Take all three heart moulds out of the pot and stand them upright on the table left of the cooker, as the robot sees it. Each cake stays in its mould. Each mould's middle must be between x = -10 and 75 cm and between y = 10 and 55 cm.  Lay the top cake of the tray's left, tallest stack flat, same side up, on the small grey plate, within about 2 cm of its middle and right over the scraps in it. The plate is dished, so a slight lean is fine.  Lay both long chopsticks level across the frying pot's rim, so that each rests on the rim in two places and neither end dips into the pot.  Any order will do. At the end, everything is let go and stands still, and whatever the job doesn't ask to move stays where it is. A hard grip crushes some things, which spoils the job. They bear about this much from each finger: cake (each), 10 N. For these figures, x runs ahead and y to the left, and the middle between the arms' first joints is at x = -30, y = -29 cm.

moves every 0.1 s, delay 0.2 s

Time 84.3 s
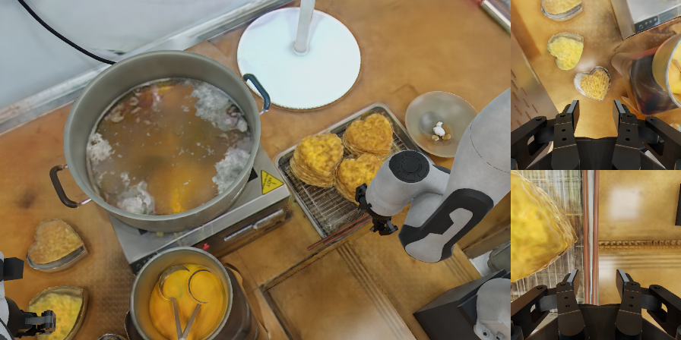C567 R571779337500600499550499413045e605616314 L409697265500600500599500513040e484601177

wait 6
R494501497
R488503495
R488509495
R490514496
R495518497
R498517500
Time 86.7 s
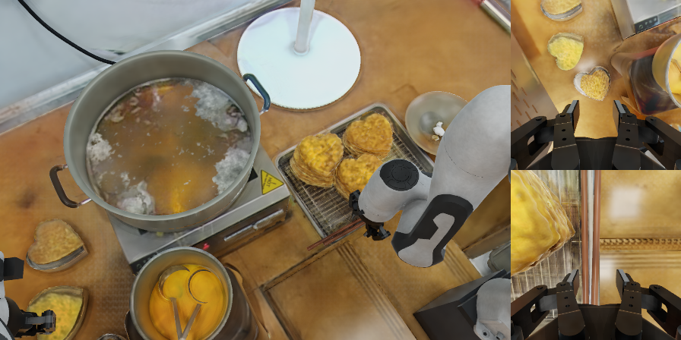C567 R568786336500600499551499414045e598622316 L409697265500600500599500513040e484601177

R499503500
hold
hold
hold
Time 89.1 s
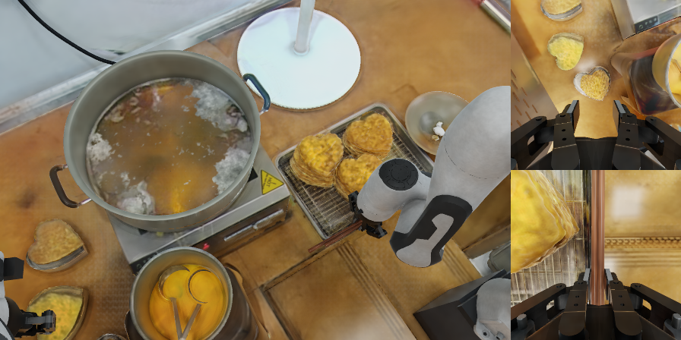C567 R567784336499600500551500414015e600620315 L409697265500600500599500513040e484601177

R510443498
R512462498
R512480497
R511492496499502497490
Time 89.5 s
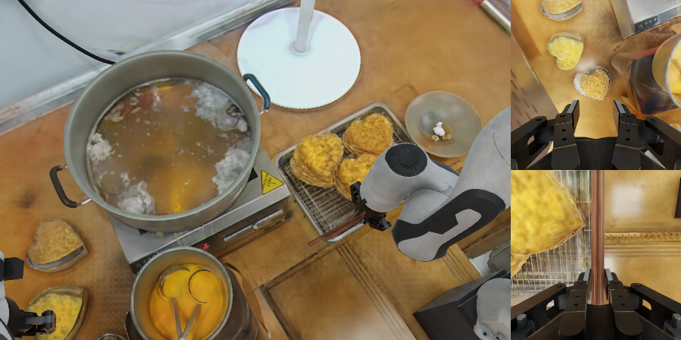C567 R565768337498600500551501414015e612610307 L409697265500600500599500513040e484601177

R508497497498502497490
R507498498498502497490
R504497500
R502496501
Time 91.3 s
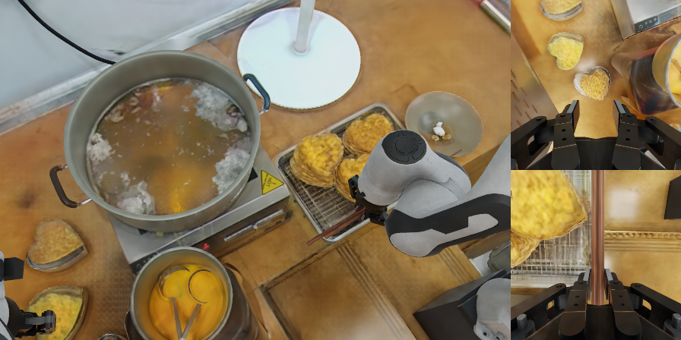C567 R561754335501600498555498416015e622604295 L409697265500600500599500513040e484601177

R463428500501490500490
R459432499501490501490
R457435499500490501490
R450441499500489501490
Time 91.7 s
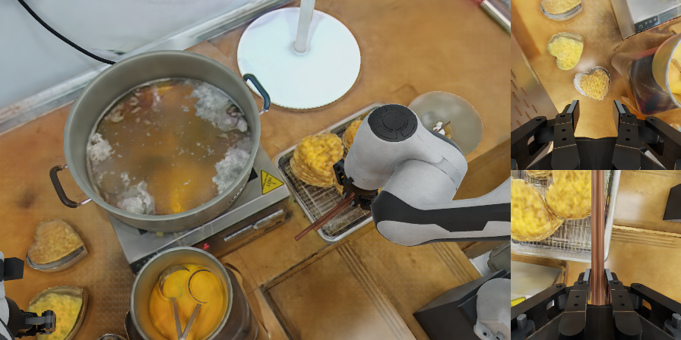C567 R550732336501600500563499422015e629601283 L409697265500600500599500513040e484601177

R444447500499489500490
R443461501499491500490
R443474503499492499490
R445485505499493499490
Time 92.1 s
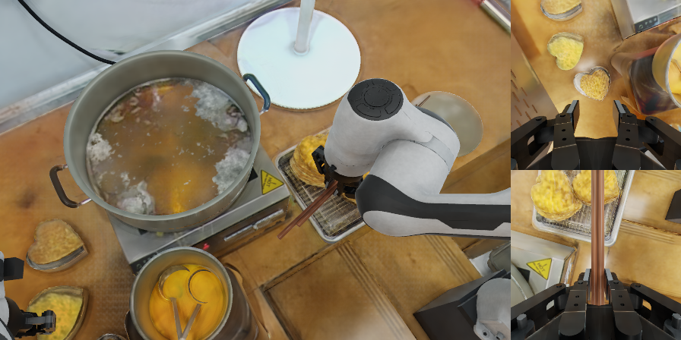C567 R537713334500600501571501429015e631601280 L409697265500600500599500513040e484601177

R459496508500495498490
R458502510500495498490
R455504510501495497490
R448503509501495497490
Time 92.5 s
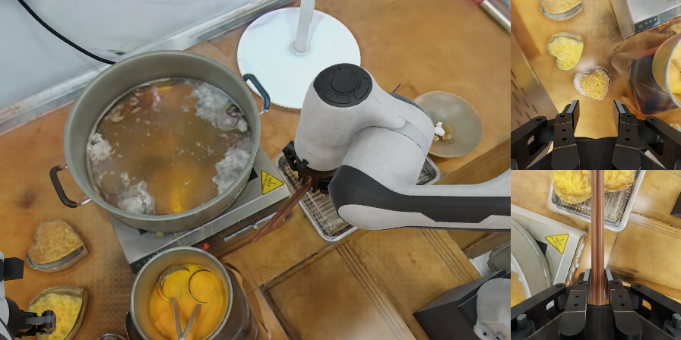C567 R524705333498600500576501435015e626601284 L409697265500600500599500513040e484601177

R456504509501497498490
R454506509501498498490
R452508510502498498490
R447508510502498498490
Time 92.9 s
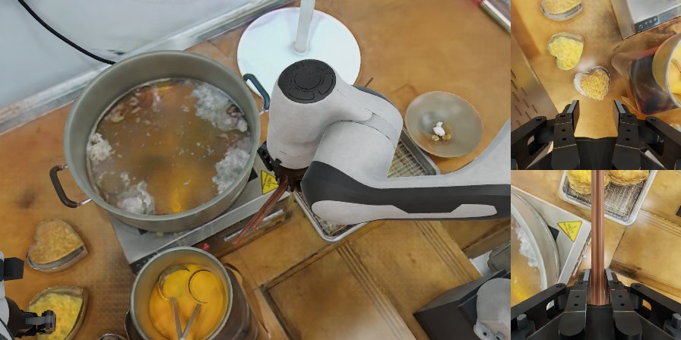C567 R513704333499600499580500440015e619604290 L409697265500600500599500513040e484601177

R455508509502499498490
R453509509502499498490
R451509510502499498490
R445509510503499498490
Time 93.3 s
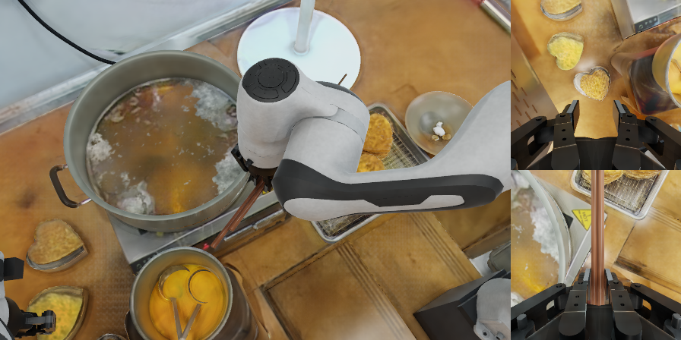C567 R502704332499600498583500444015e611607296 L409697265500600500599500513040e484601177

R454509510503500498490
R452510510502500498490
R449511510502499498490
R444510511503499498490
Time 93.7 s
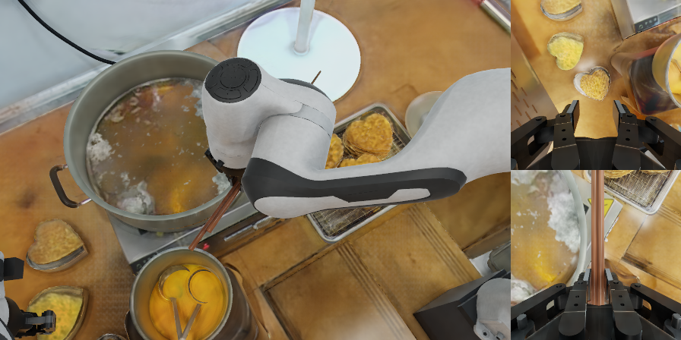C567 R490703332499600498585500447015e603612301 L409697265500600500599500513040e484601177

R454511511503500499490
R455517511503500499490
R460522512503501499490
R464522512504501498490
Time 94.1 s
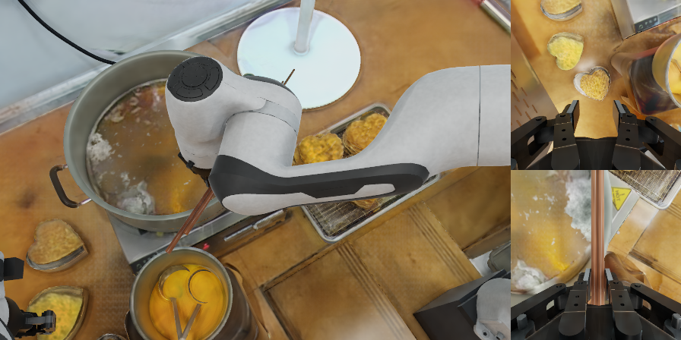C567 R479703332500600498587499451015e595619305 L409697265500600500599500513040e484601177

R472526512504501498490
R479528511504502498490
R485528511504502499490
R488526511505503499490
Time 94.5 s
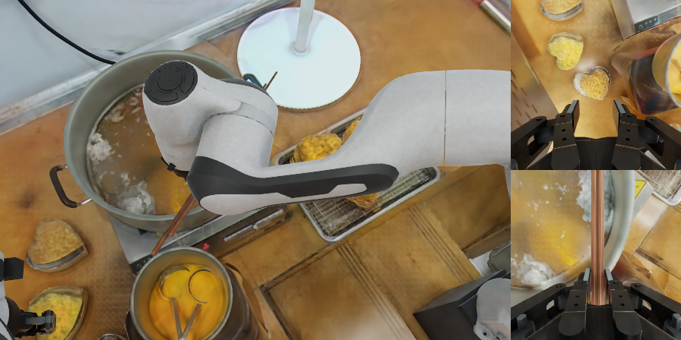C567 R472707332500600497588499453015e588625308 L409697265500600500599500513040e484601177

R489520511505503499490
R489518511505503500490
R488518510505503501490
R489517510505503501490
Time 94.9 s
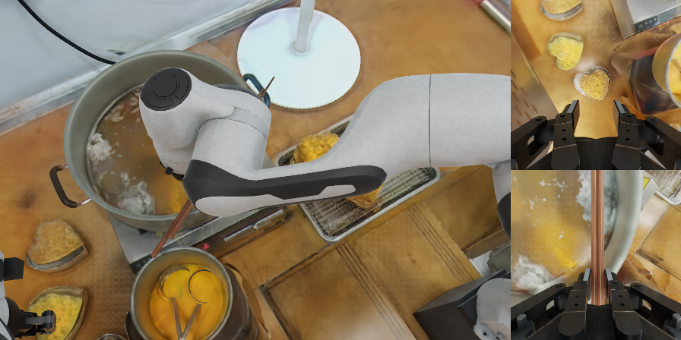C567 R471711332502600496588497453015e586628308 L409697265500600500599500513040e484601177

R489519510506503501490
R489521510506503501490
R489520510506503501490
R489518510506503501490
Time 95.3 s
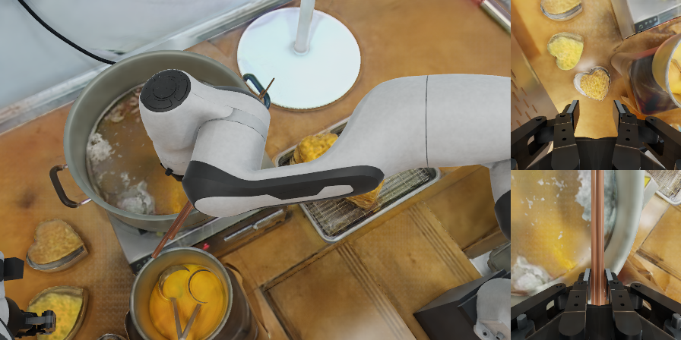C567 R471713332502600496588496453015e586628309 L409697265500600500599500513040e484601177

R489516510506503501490
R489514510506503501490
R489513510505503502490
R489513510505503502490
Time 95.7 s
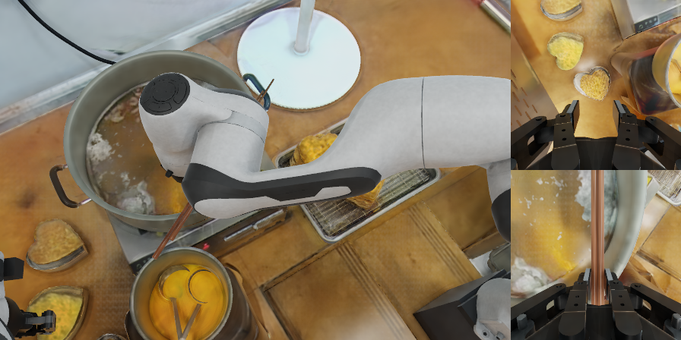C567 R471714332503600496588496453015e585629309 L409697265500600500599500513040e484601177

R490512508504502501490
R493509505503502500490
R495504503
R497500501
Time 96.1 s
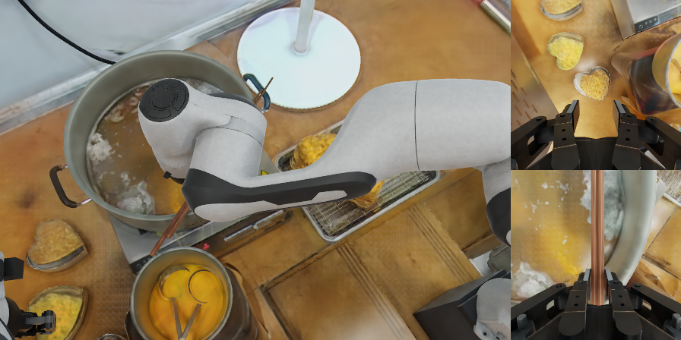C567 R469717334501600500587499452015e584630309 L409697265500600500599500513040e484601177

hold
hold
hold
hold
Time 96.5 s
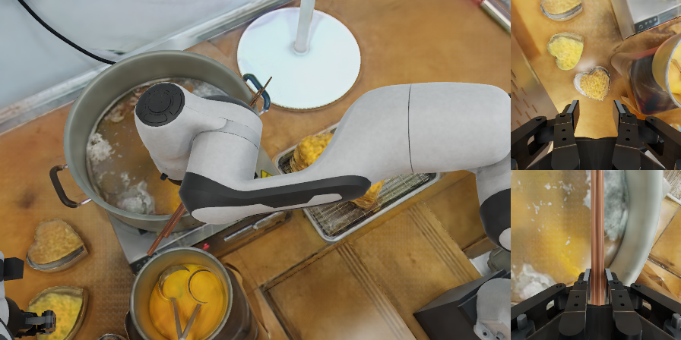C567 R468718334501600501587499451015e583631309 L409697265500600500599500513040e484601177

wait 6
R501499499500499500520
R501499499500499500520
R501499499500499500520
R501499499500499500511
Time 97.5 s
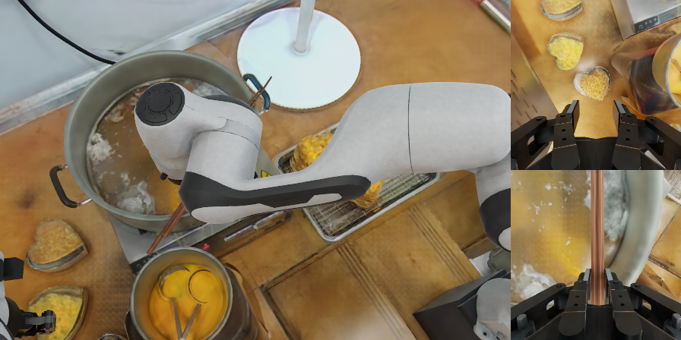C567 R468718335501600501587499451019e583632309 L409697265500600500599500513040e484601177

hold
hold
hold
hold
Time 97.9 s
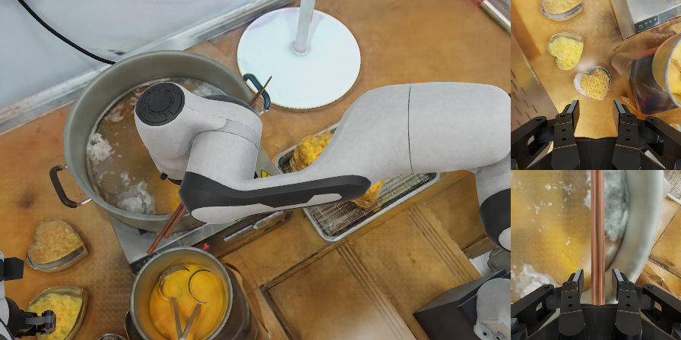C567 R468718334501600501587499451035e583632309 L409697265500600500599500513040e484601177

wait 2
R502500501
R502500501
R502500501
R502486501
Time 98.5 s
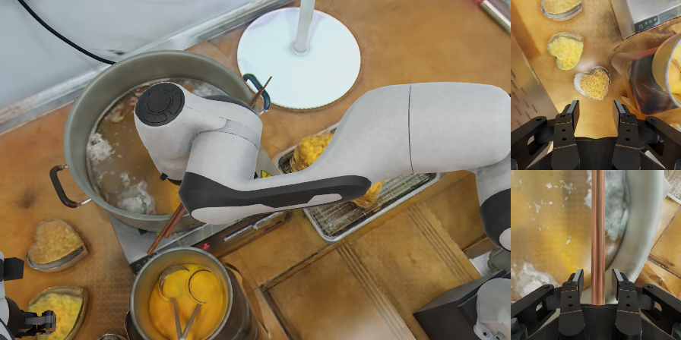C567 R468717334501600501587500451035e583631309 L409697265500600500599500513040e484601177

R502472501
R511463505499499500500
R521459509499497499500
R532470515498495499500
R542484518497494499500
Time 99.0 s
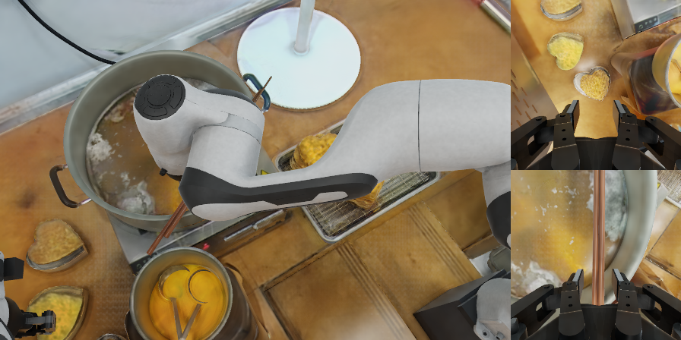C567 R468711336500600502588501452035e585629308 L409697265500600500599500513040e484601177

R548497518497493499500
R540503512497495499500
R538504511497495500540
R538504510498494501540
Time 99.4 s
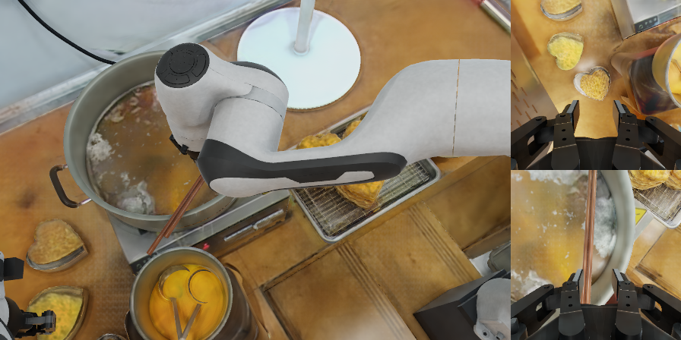C567 R479705343501600503591500458035e592623308 L409697265500600500599500513040e484601177

R541503513498493502540
R534501510498494502534
R536500512498494502525
R537500513498494502517
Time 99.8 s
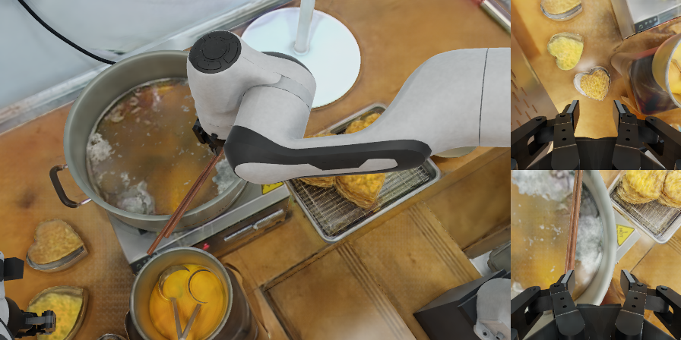C567 R489706349502600502593498464059e599617308 L409697265500600500599500513040e484601177

R540501515498493502508
R533501511498495502500
R534503512498494503500
R535505513498494503500
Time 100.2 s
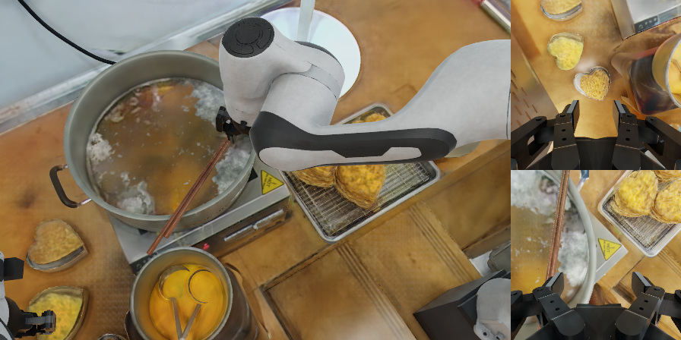C567 R500706355503600502596498471080e605613307 L409697265500600500599500513040e484601177

R539507515498493503500
R532505513499495502500
R532510513499494502500
R531514513499494503500
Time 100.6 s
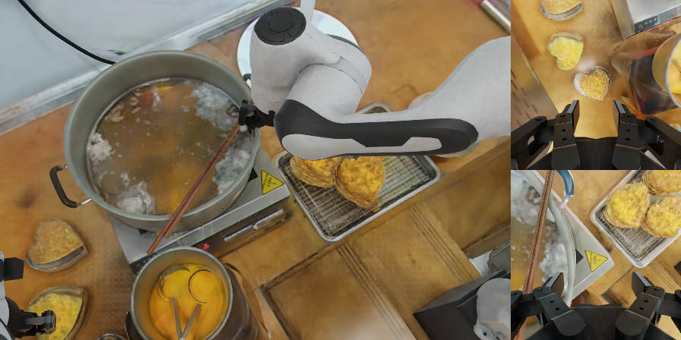C567 R511708360503600501598498478080e611610305 L409697265500600500599500513040e484601177

R533519514498493503500
R527516512498495503500
R525521512499495503500
R523525511499494503500
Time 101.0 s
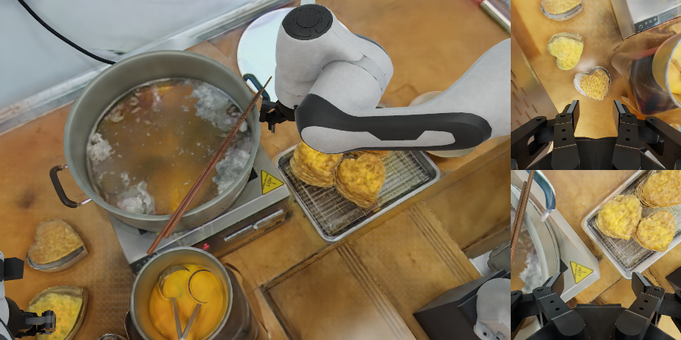C567 R521712365503600501599497485080e615608305 L409697265500600500599500513040e484601177

R524531511499493503500
R519526508499495503500
R517529509499495503500
R515533509499495503500
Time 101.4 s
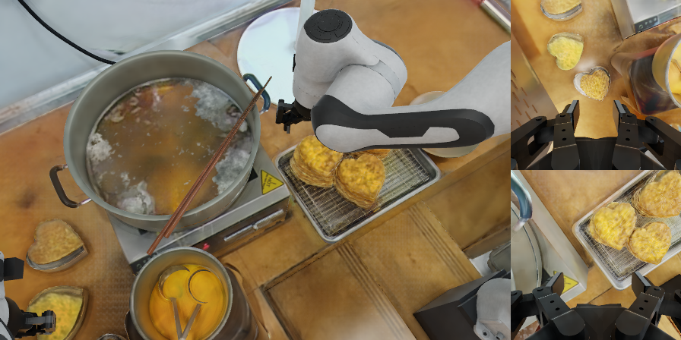C567 R529720369503600501600497492080e616608305 L409697265500600500599500513040e484601177

R515539510499494502500
R511534509499496502500
R511538511499496502500
R510539513500495502500
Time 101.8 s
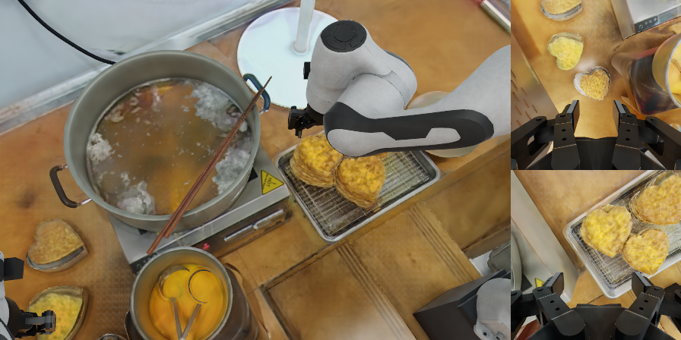C567 R536729371502600500600498498080e617608307 L409697265500600500599500513040e484601177

R511540514500495502500
R510538514500495501500
R505528511500497501500
R503523510501497501500
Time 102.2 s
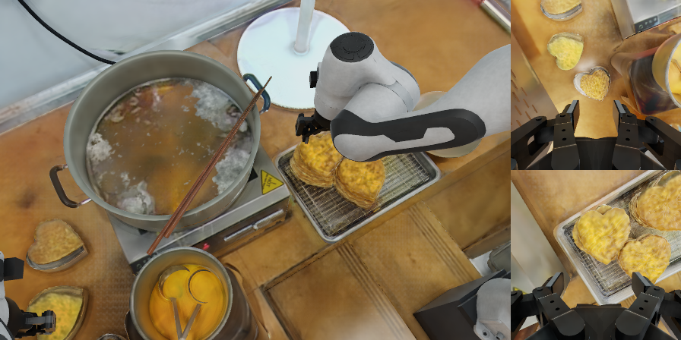C567 R540739373501600499600499503080e616610311 L409697265500600500599500513040e484601177

R501519510501497501500
R502518509501497501500
R502518509
R501517509
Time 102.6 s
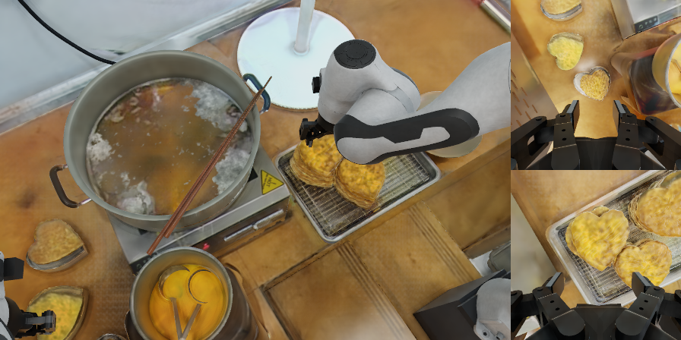C567 R543745374501600499600499506080e615612314 L409697265500600500599500513040e484601177

R501516509501499501500
R500515509
R500515509500498501500
R500514509
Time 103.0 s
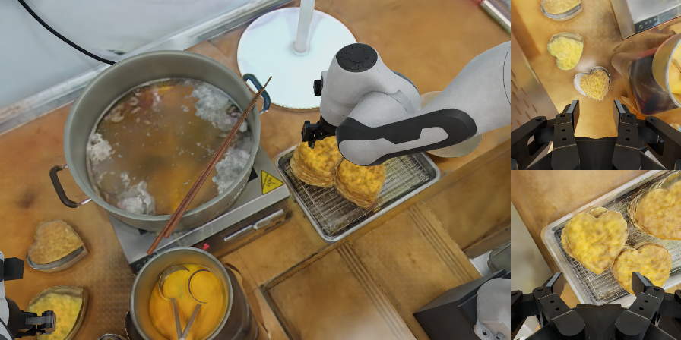C567 R544748375501600499600499508080e615613316 L409697265500600500599500513040e484601177

R499512508
R498510508
R497508507
R496506507
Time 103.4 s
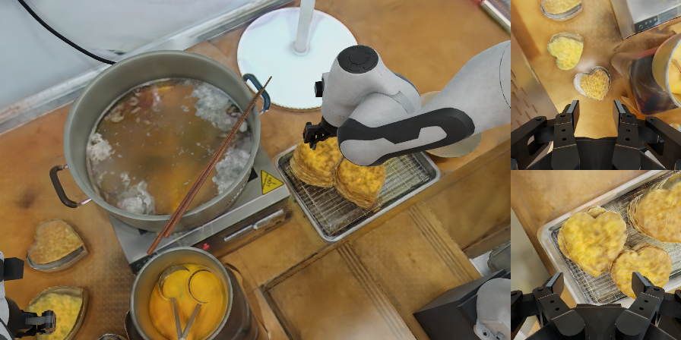C567 R546750376501600499600499509080e614614317 L409697265500600500599500513040e484601177

R496506507
R496505506
R497504505
R497502504
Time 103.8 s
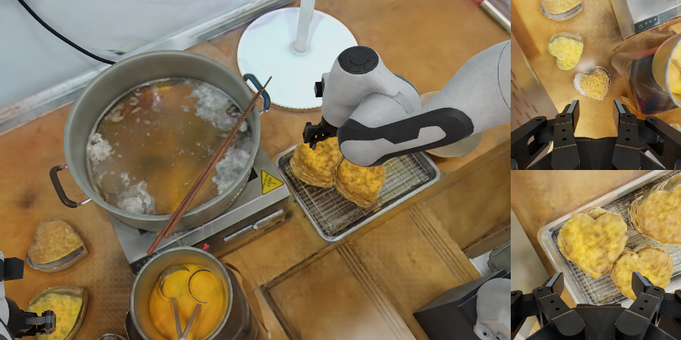C567 R545751376501600499600499510080e614614318 L409697265500600500599500513040e484601177

R497501503
R498499502
hold
hold
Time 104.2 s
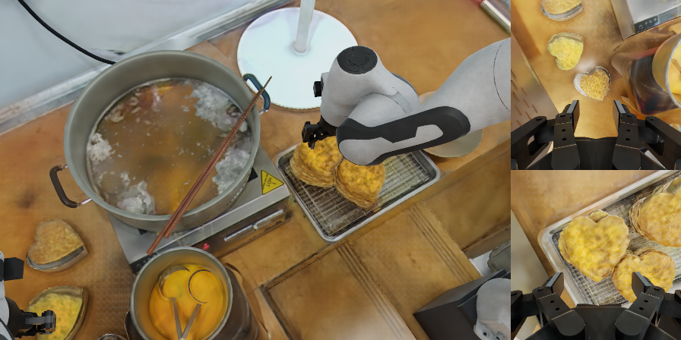C567 R545752378500600499600500509080e614615319 L409697265500600500599500513040e484601177

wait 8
R500507512
R500514525
R499517531
R497523539500499500500
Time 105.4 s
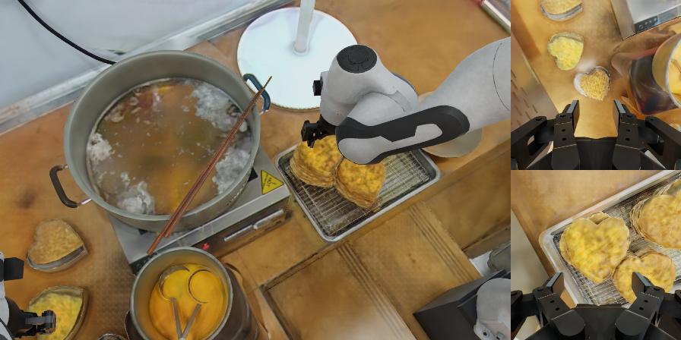C567 R545752379500600500600500509080e613616320 L409697265500600500599500513040e484601177

R495527542
R494530545
R494525537
R494529533
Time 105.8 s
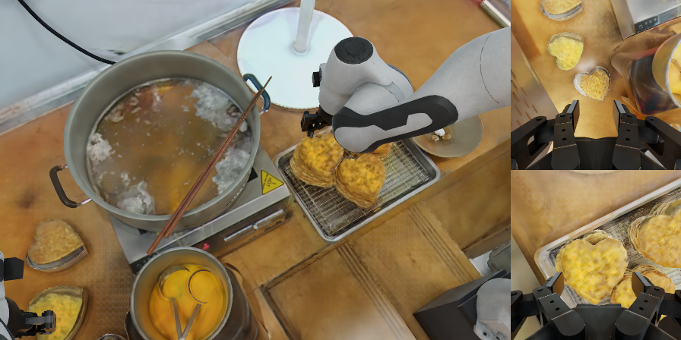C567 R545757388501600501600499509080e611621326 L409697265500600500599500513040e484601177

R494533529
R494537522
R495540517
R494534512
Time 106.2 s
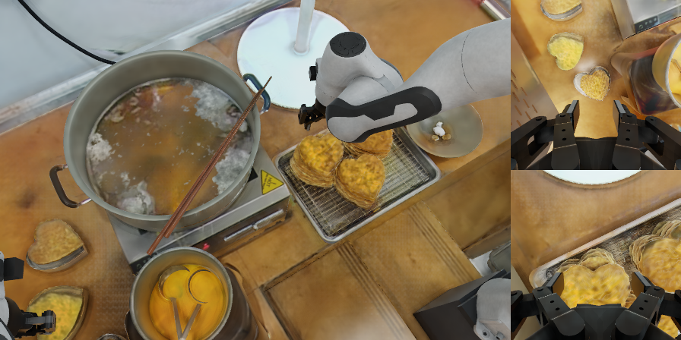C567 R544765397501600500600499509080e609628333 L409697265500600500599500513040e484601177

R493528510
R493518506
R494512502
R494506498
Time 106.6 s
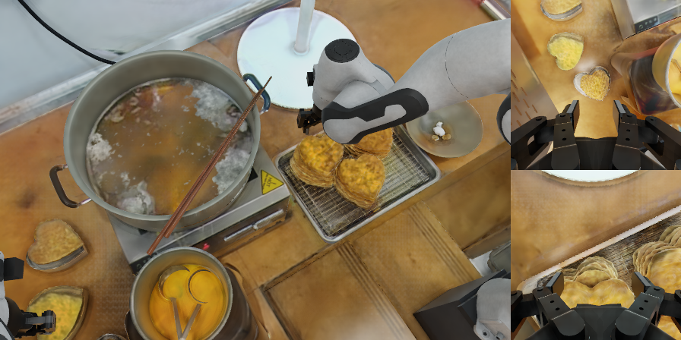C567 R545774399502600498600498509080e607634337 L409697265500600500599500513040e484601177

R494503494502498502500
R492502490
R492502486
R492501485
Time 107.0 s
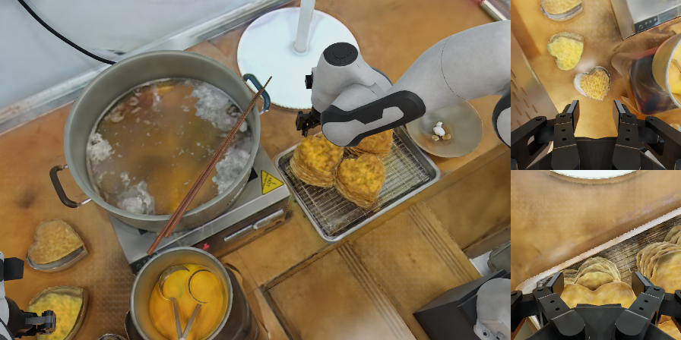C567 R544776398501600498599499510080e606636338 L409697265500600500599500513040e484601177

R493500486
R495498487
R495497488
R496496488
